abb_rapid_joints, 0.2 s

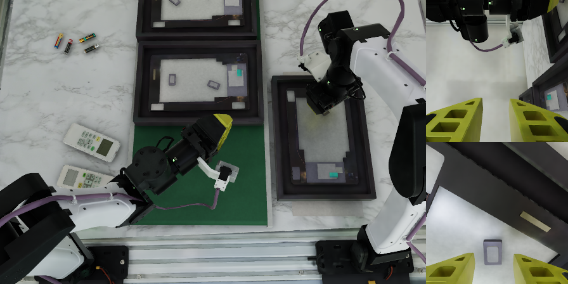R joints 11 110 79 -60 0 -23, 344 -249 46, -2 -1 -100, 52 -85 0, 30. L joints -50 92 22 68 0 91, 259 -17 166, 63 -78 -3, -1 3 -100, 20. Camera -1 -2 856, 30 2 -95, -2 -100 -3
T_ROB_R: MoveAbsJ [10.5,110.1,79.5,-60.2,0.0,-23.1], vmax, fine, tool0;
T_ROB_R: g_MoveTo 30.2;
T_ROB_L: MoveAbsJ [-50.0,92.2,22.0,68.4,-0.1,90.9], vmax, fine, tool0;
T_ROB_L: g_MoveTo 19.7;

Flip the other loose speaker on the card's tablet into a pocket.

T_ROB_R: MoveAbsJ [10.4,110.4,78.0,-58.1,-0.5,-23.6], vmax, fine, tool0;
T_ROB_R: g_MoveTo 31.0;
T_ROB_L: g_MoveTo 20.3;
